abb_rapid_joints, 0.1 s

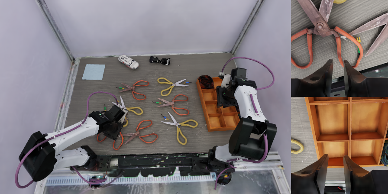R joints -14 82 64 -52 -5 -14, 277 -366 129, 34 1 -94, 1 -100 0, 25. L joints -41 66 33 -44 -5 -16, 134 192 47, 22 -10 -97, -41 -91 0, 20. Camera -169 -4 955, 51 3 -86, 2 -100 -3
T_ROB_R: MoveAbsJ [-14.4,82.0,63.5,-52.4,-4.9,-13.8], vmax, fine, tool0;
T_ROB_R: g_MoveTo 24.8;
T_ROB_L: MoveAbsJ [-40.9,65.7,33.4,-44.0,-4.8,-16.1], vmax, fine, tool0;
T_ROB_L: g_MoveTo 20.2;

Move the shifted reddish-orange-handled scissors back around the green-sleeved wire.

T_ROB_R: g_MoveTo 24.1;
T_ROB_L: MoveAbsJ [-40.2,69.4,28.8,-35.3,-4.3,-15.5], vmax, fine, tool0;
T_ROB_L: g_MoveTo 21.1;
